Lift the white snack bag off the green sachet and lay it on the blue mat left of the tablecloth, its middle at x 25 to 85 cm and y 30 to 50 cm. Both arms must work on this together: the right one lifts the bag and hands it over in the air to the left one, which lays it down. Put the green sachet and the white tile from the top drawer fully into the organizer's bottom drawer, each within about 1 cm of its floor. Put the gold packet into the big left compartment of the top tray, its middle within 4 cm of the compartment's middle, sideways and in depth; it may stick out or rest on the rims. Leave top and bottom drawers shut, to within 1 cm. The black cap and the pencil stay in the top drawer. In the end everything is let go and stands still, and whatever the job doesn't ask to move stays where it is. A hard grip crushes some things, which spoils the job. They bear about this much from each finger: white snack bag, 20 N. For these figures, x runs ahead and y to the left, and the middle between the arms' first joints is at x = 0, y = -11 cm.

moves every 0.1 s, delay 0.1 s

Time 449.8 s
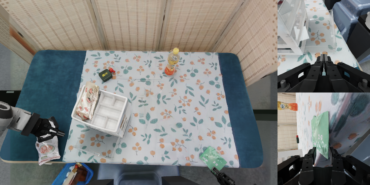C567 R593714236447540575524591467028e614578234 L405689276567571479470500405001e414555227

R499473498502500502472
R499469498502500502481
R498465500501500502489
R497466501498500501493
R493473506494498500495e458455475
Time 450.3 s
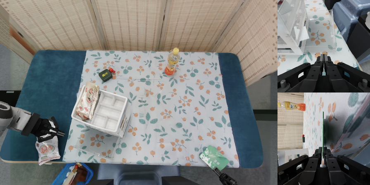C567 R593706236446535577522594473005e610572230 L405689276567571479470500405001e414555227

R487477511492495500495e454456479
R483483515492493499495
R482486515492492499495
R483489511492493499495
R485491507493494500495
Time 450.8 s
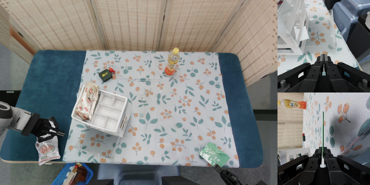C567 R590701241442539572524592470005e601564226 L405689276567571479470500405001e414555227

R487492505493495500495
R488493504494496499495
R489494503494496499495
R490494502494496499495
R491495500495497500495
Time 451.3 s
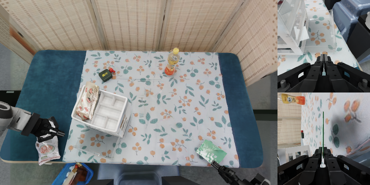C567 R588699244440541569526591468005e596560225 L405689276567571479470500405001e414555227

R493496498495498500495
R494497497496498500495
R494497496496498499495
R494498496496498499495
R495497498497499499495
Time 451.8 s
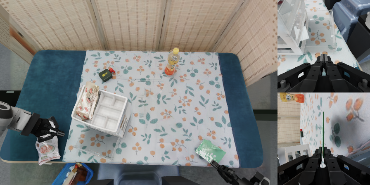C567 R587699244439542567526591467005e594558224 L405689276567571479470500405001e414555227

R497496500
R499497501
R500499500
hold
R500502499
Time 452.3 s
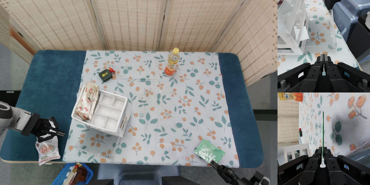C567 R586698244439544566527590465005e591556221 L405689276567571479470500405001e414555227

R500502498
R500502499
R500502499
R500502499
R500502499
R500502499
R492498510496495500495
R483493521492490500495
R478489529491487499495
R473483538490485498495
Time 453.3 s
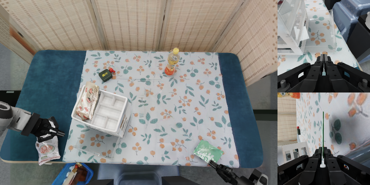C567 R584698245436547560529588462005e588555220 L405689276567571479470500405001e414555227

R471479541491485498495
R473479538492487497495
R472478537491487497495
R471479536490487497495
R473481533491488497495
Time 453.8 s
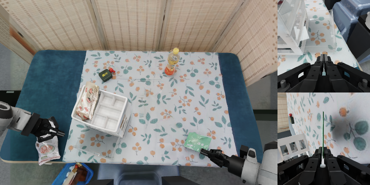C567 R573693259426556537539581457005e576549213 L405689276567571479470500405001e414555227

R470481531490487496495
R468481529490487495495
R471482527490487494495
R467482524491488493495
R464482521491488492495
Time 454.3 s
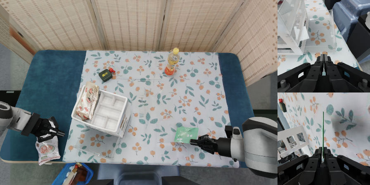C567 R561688268424562518549574455005e569548208 L405689276567571479470500405001e414555227

R463482518491489491495
R460482512491490490495
R459482508492491489495
R457482504493491488495
R469486502496494490495
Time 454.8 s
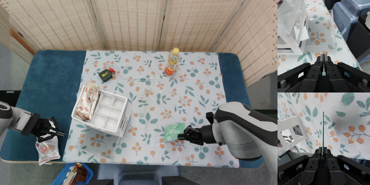C567 R545684272429571498564563455005e564547202 L405689276567571479470500405001e414555227

R468487496497495489495
R467489491497496489495
R462489486497496487495
R470490488498497490495
R469489488498497489495
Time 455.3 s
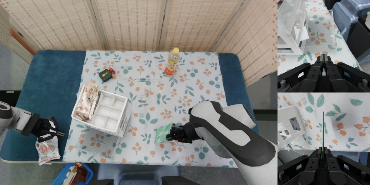C567 R530680270440579486576550458005e560547194 L405689276567571479470500405001e414555227

R468489487498497488495
R463489486498496487495
R471491489499497489495
R470491489499497489495
R469491489499497488495
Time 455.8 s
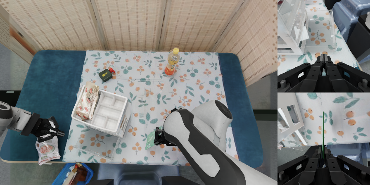C567 R518677265450584480583540461005e558548186 L405689276567571479470500405001e414555227

R464490488498497487495
R471491493499498490495
R468489494499497490495
R466488494498497489495
R461487492497496488495
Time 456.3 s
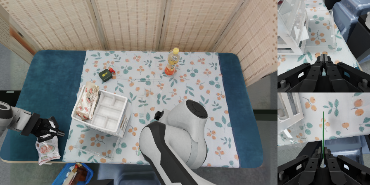C567 R506675260463589475589528464005e556548182 L405689276567571479470500405001e414555227

R467489493497497491495
R465490491496496490495
R463491490496496489495
R458490488495496488495
R465492491496497491495
